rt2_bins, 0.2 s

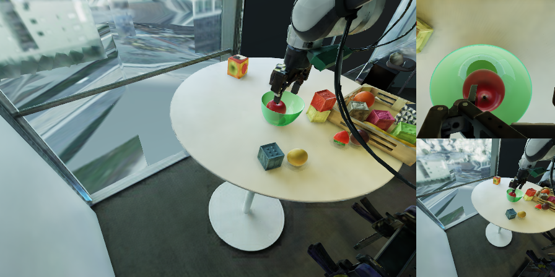R 636 -79 133, -2 2 -100, -5 100 2, 85. Camera 312 441 511, 59 -39 -71, -56 -83 -1

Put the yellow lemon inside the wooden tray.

0 93 149 125 128 127 137 9
